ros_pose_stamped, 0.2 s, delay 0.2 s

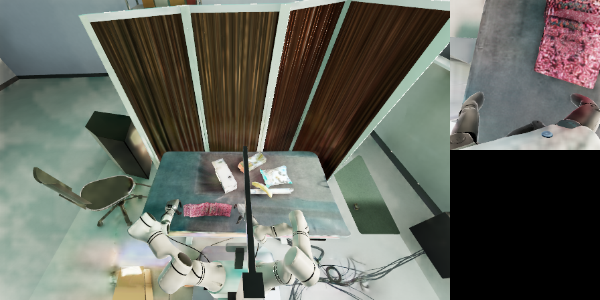R 368 -9 30, -14 45 -88, 99 11 -10, 103, tips 8 69 147, 5 159 141, -12 82 91, -28 84 84, -47 84 82. L 421 387 20, 3 -44 -90, 99 15 -4, 40, tips 6 89 127, 22 123 143, 23 87 85, 38 85 72, 55 86 65. Camera -107 30 1246, 67 2 -74, 0 -100 -3
right_pose: {position: {x: 0.3676, y: -0.0088, z: 0.0303}, orientation: {x: -0.657, y: -0.714, z: -0.120, w: 0.210}}
right_gripper: {position: 0.1030}
right_thumb: {thumb_x: 0.0083, thumb_y: 0.0692, thumb_z: 0.1466}
right_index: {index_x: 0.0046, index_y: 0.1595, index_z: 0.1412}
right_middle: {middle_x: -0.0116, middle_y: 0.0822, middle_z: 0.0912}
right_ring: {ring_x: -0.0285, ring_y: 0.0841, ring_z: 0.0837}
right_little: {little_x: -0.0473, little_y: 0.0842, little_z: 0.0816}
left_pose: {position: {x: 0.4206, y: 0.3866, z: 0.0204}, orientation: {x: 0.632, y: 0.741, z: -0.163, w: 0.158}}
left_gripper: {position: 0.0402}
left_thumb: {thumb_x: 0.0059, thumb_y: 0.0890, thumb_z: 0.1271}
left_index: {index_x: 0.0222, index_y: 0.1229, index_z: 0.1432}
left_middle: {middle_x: 0.0230, middle_y: 0.0874, middle_z: 0.0851}
left_ring: {ring_x: 0.0378, ring_y: 0.0848, ring_z: 0.0721}
left_little: {little_x: 0.0551, little_y: 0.0857, little_z: 0.0650}

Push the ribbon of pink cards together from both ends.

right_pose: {position: {x: 0.3673, y: -0.0010, z: 0.0216}, orientation: {x: -0.655, y: -0.715, z: -0.121, w: 0.211}}
left_pose: {position: {x: 0.4216, y: 0.3869, z: 0.0148}, orientation: {x: 0.632, y: 0.741, z: -0.164, w: 0.158}}
left_gripper: {position: 0.0396}
